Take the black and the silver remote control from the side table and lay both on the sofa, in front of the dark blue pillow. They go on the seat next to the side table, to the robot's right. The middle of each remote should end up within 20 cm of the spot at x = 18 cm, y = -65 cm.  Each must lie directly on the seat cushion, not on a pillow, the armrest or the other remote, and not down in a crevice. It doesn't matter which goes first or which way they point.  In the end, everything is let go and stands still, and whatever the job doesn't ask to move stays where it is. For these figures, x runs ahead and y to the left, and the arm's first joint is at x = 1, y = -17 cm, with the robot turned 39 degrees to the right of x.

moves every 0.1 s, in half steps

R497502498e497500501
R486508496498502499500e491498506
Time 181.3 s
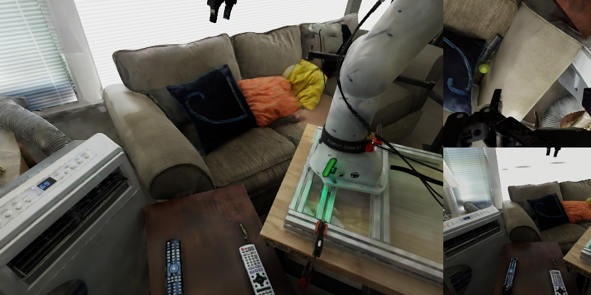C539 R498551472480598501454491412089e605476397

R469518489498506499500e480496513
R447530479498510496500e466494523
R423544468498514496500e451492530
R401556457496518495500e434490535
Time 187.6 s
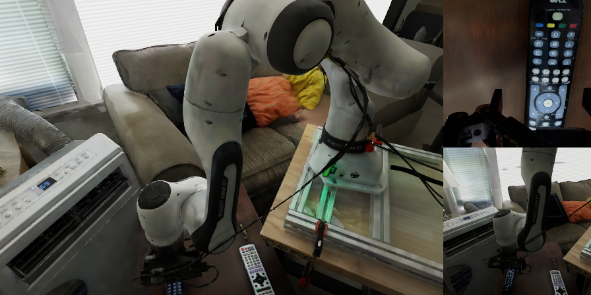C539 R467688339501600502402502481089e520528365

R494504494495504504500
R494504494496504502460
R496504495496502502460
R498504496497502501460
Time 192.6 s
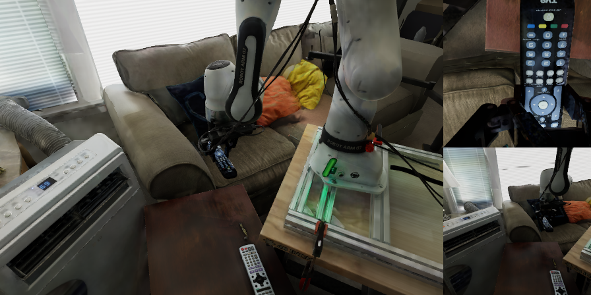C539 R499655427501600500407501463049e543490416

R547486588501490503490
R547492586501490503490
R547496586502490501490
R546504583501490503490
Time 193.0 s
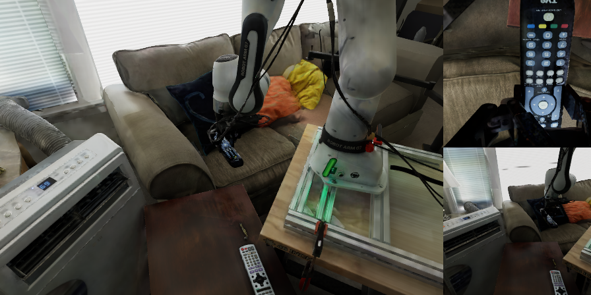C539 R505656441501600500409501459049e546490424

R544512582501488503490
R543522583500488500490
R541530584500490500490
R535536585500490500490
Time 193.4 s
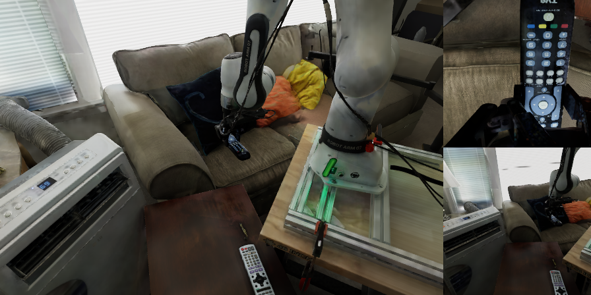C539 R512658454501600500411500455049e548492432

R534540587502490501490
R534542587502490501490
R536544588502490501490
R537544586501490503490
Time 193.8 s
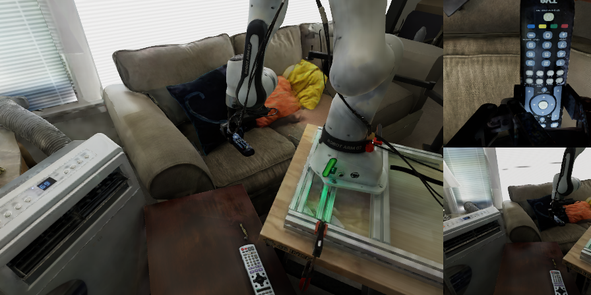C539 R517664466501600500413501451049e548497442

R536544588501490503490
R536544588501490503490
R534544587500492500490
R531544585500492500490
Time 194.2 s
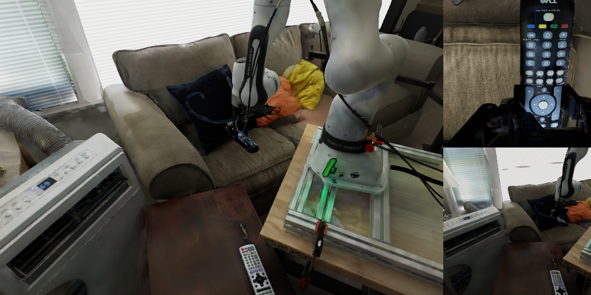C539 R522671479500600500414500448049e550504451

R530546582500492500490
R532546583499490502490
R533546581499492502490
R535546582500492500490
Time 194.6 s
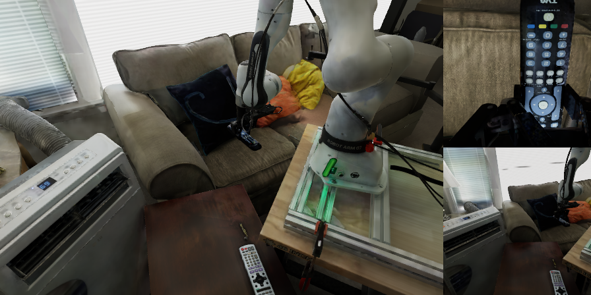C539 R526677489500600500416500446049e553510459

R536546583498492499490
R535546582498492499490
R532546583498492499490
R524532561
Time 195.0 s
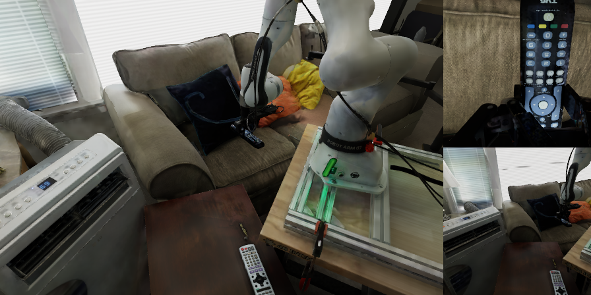C539 R532684502499600500418500443049e558518467

R523530556
R520526549
R520524549
R516516537
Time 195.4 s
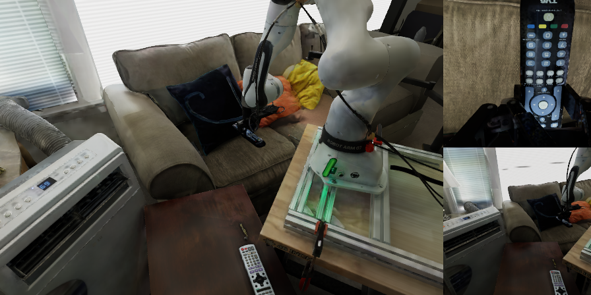C539 R534688508499600500418500443049e561523471

R517514533
R516512530
R516510527
R516508527
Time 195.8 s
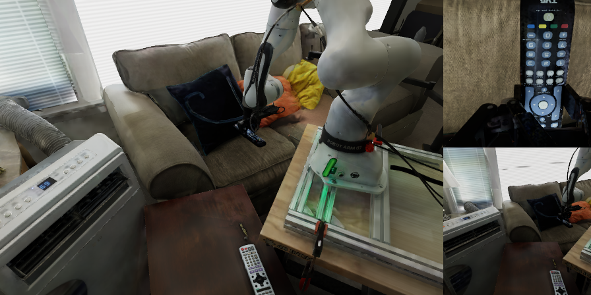C539 R536691513499600500418500443049e563526473

R515506524
R515504522
R515504522
R515504522
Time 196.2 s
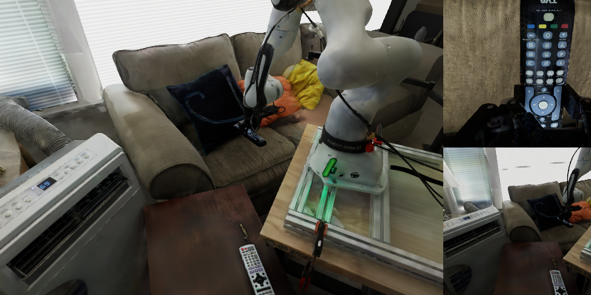C539 R537692516499600500418500443049e564528474

R513502516
R512498510
R510496507
R509494504
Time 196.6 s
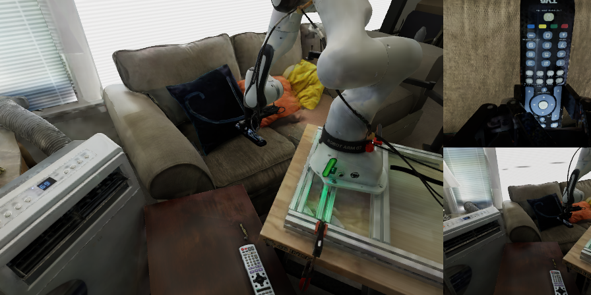C539 R537693517499600500418499443049e565529475

R509494504
R509494504
R509494504
R505494503
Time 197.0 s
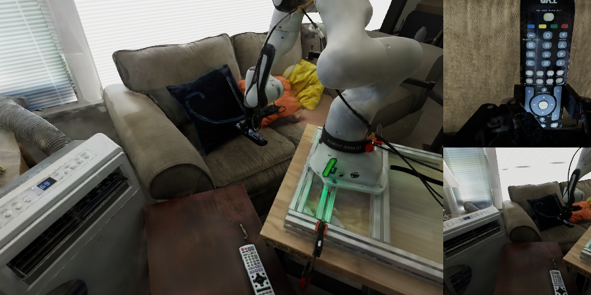C539 R538693517500600500419500441049e566529475

R502494501
R498494499
R497494498
R499496497
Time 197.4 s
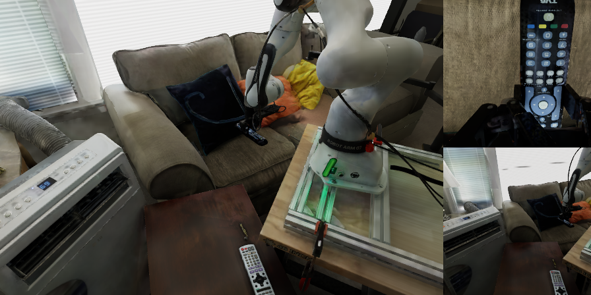C539 R538693517500600500419499441049e567529475

R501496498
R501496498
R501496498
R501496498
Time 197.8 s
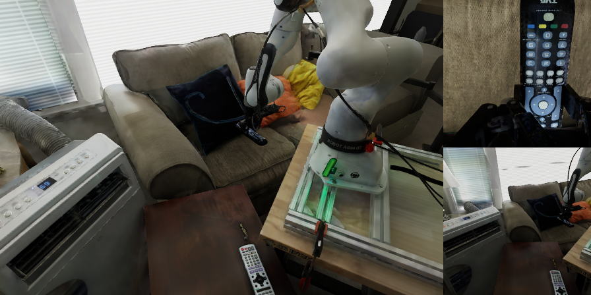C539 R538693517500600500419500442049e567529475

R501498498
R502498497
R501498496
R501500496
R504522505
R510544514
R512568522
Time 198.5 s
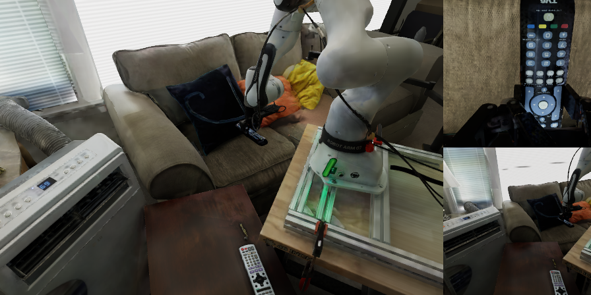C539 R539693517500600499418500442049e567530475

R512590529
R507606533
R504616534
R500612529
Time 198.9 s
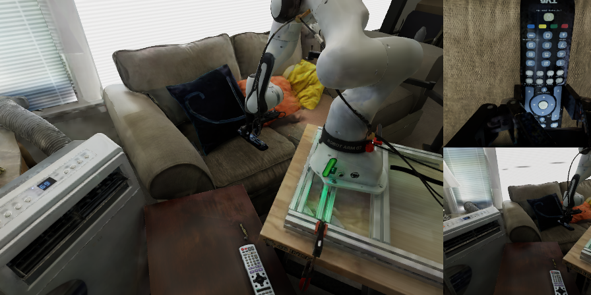C539 R540704519501600499418500443049e566539478

R500608526
R496594524503496502490
R496584521503496502490
R496568521505494503490
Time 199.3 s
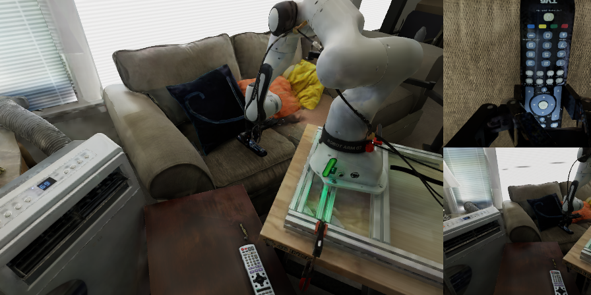C539 R541714520501600498417500444049e566549479

R497558519505494503490
R496544517505494503490
R496534517503494502490
R497528515503494502490
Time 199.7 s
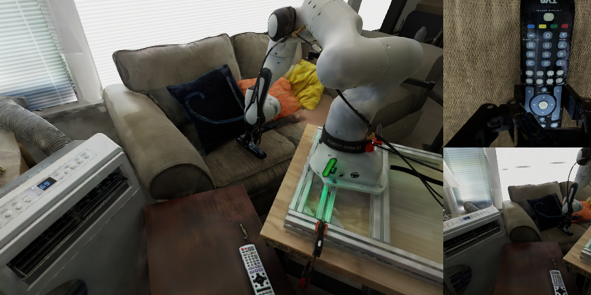C539 R540718521501600498417500444049e566553480

R498524513503494502490
R498522511503494502526
R499522509502494504526
R500520507502496504526
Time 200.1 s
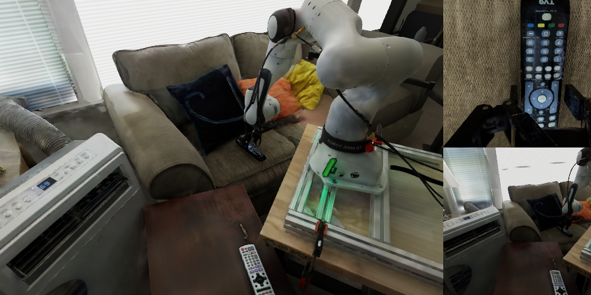C539 R540719522501600499418500442061e566554480

R498516506502498504519
R499486504501500503510
R499454502
R498406496499500502514
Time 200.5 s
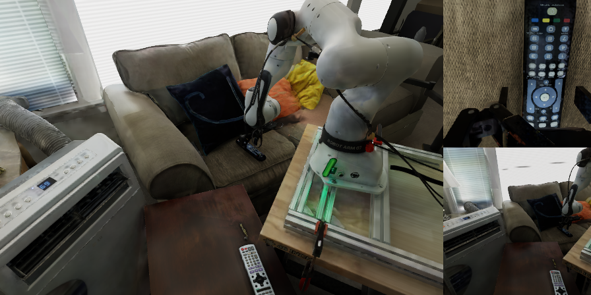C539 R540719523500600500419500441077e566554480

R499366487499500502514
R495334463497502501511
R499362454
R498356434
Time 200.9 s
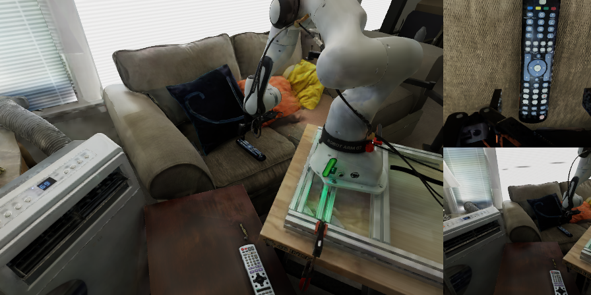C539 R538703525499600503420501440089e566540478

R493358412494504498500
R486350393494504498500
R491380408494504498500
R487380396497506498500
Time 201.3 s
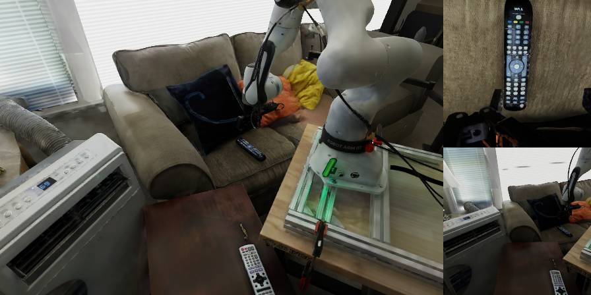C539 R535689517499600501420500439089e566526474

R485380385497506498500
R480374370497508498500
R486396393497506498500
R486390390498506496500
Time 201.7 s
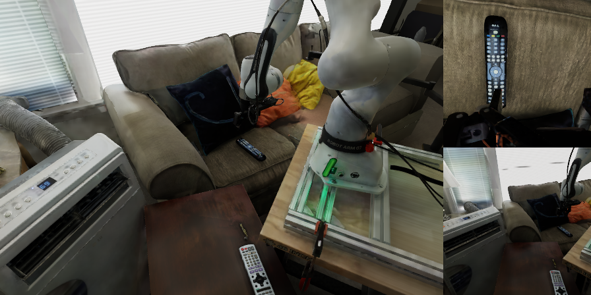C539 R530677505499600501421499439089e563513466

R486386386499508497500
R483376372498508496500
R492398395498508496500
R505426422498508496500
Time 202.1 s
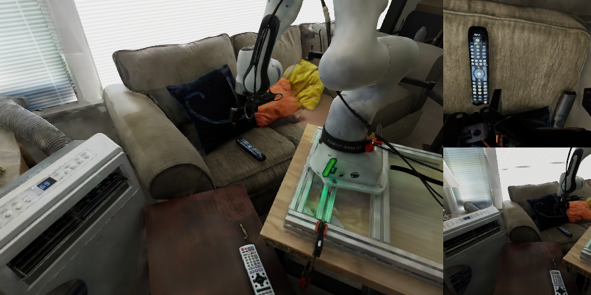C539 R524663492498600501421499439089e563501456

R520454451498508496500
R525472466496510495500
R521482471496510495500
R519484474496508495500
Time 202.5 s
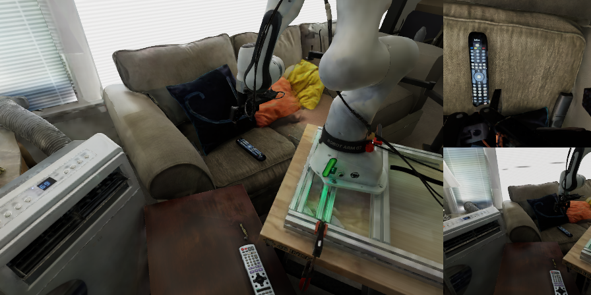C539 R526661489499600501420499440089e563497452

R514484478498506496500
R510484485
R505488492
R502494497
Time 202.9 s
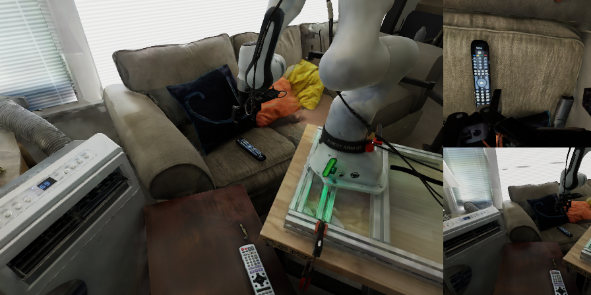C539 R527658487500600500419500442089e564495450

hold
R499504502
R498506503
R498506503
R496506502
R496506502
R496506502
R498506503
R498506503
R490506479
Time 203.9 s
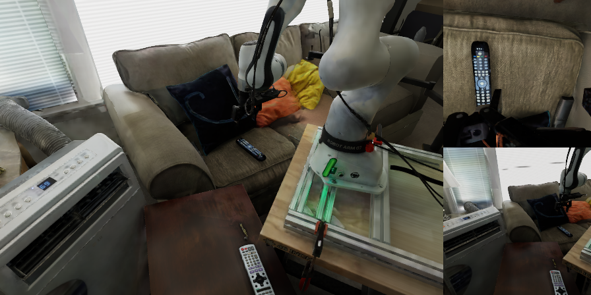C539 R528658486500600500419500442089e564494449

R484506456
R476506431
R472504412
R471500405
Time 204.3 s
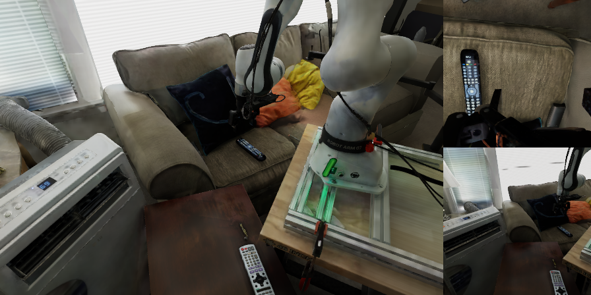C539 R525660479501600498419500442089e561495448

R476498405
R478494409
R480490410
R482488411
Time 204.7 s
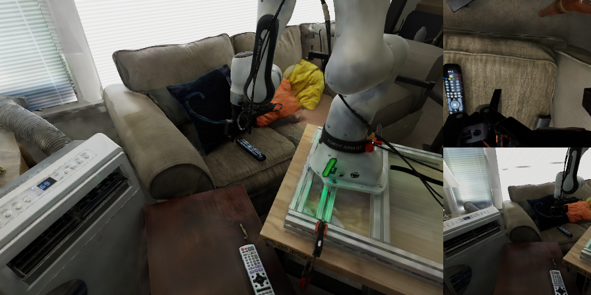C539 R520662463501600498419500442089e553495442

R480486410
R480484410
R480484410
R479484412
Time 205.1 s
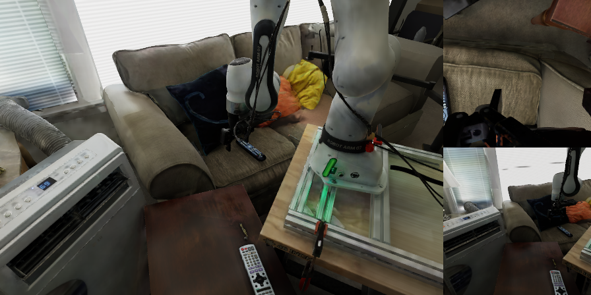C539 R516662450501600498419500441089e546494435

R479484412
R479484412
R480486413
R480486413
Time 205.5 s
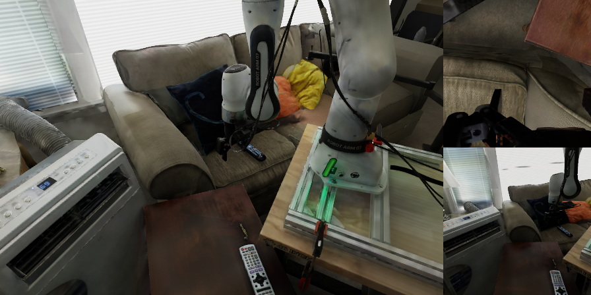C539 R512663436502600499419501441089e541494426

R479486415
R479486415504504505500
R479488415504504505500
R479488415506506506500
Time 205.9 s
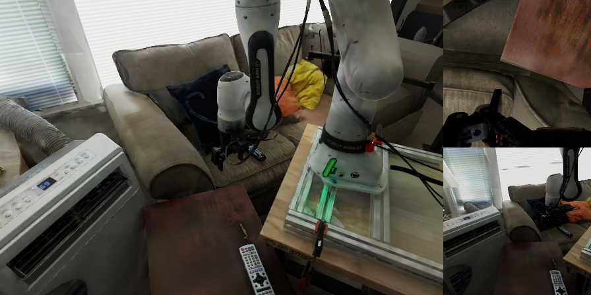C539 R508663422501600499419501441089e537494417

R478490414507506504500
R478492414508508505500
R477492415508508505500
R477494415510508507500
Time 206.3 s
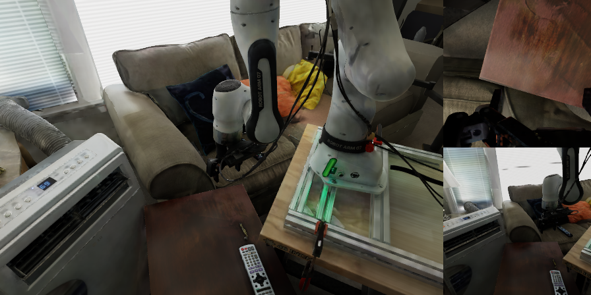C539 R505662409501600502417502444089e535494404

R474496419509508508500
R472498419509510508500
R469502420509510508500
R468504421512510508500
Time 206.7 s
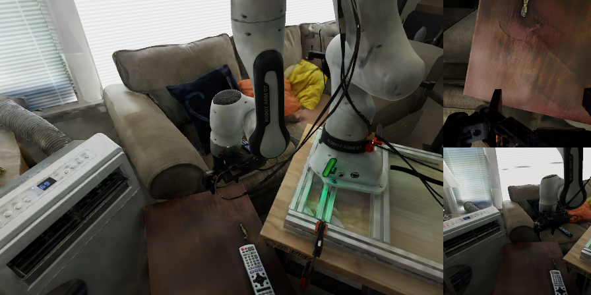C539 R502662396499600505415501447089e535494392

R468506421512510508500
R469506420513510506500
R470506418511512505500
R472506419511512505500
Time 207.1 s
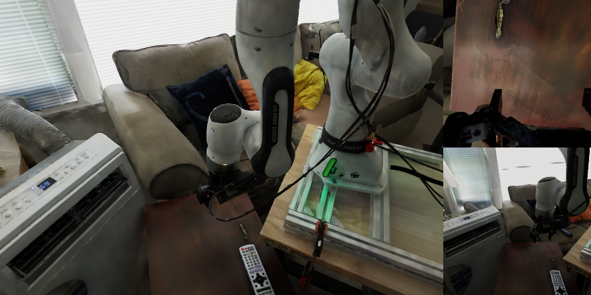C539 R499663381496599510412501452089e538496376

R472506419513512506500
R472506419513512506500
R473506418513512506500
R474508416513512506500
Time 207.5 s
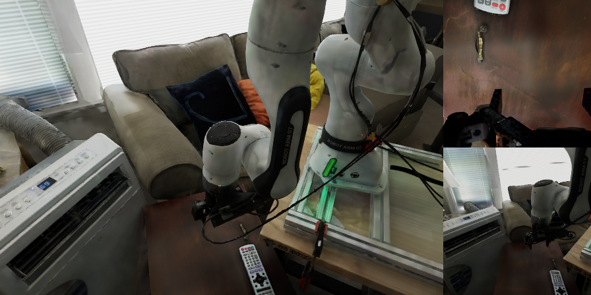C539 R496663368495599515410502457089e544498363

R475508417514512507500
R477508418514512507500
R478508416514512507500
R484508415512512508500
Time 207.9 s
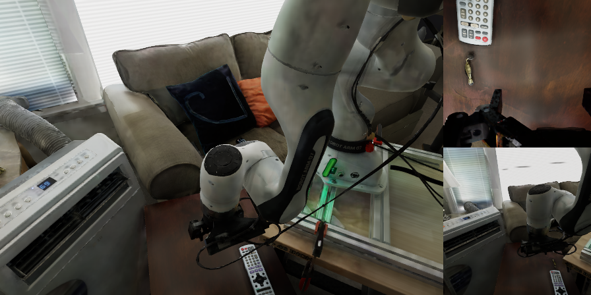C539 R496664356494598520408502461089e550502353

R487508415512512508500
R495508416512512508500
R503510418512510508500
R515512422512510508500
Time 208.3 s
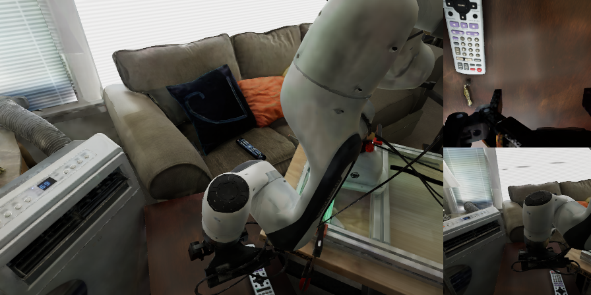C539 R498666341494597525406502467089e558506344

R526512424512510508500
R535514432512510508500
R542514436512510508500
R551516447509508508500
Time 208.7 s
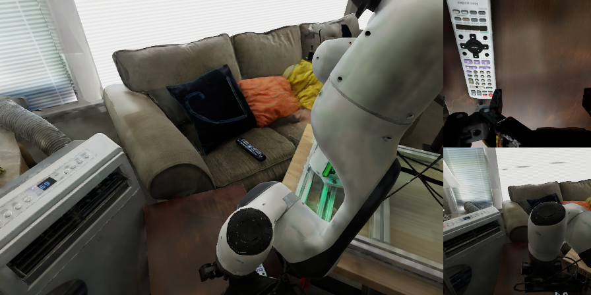C539 R506669330493595529404502471089e566510337

R557516453509508508500
R558514466507506507500
R554512476506504506500e543510482
R545510482504504505500
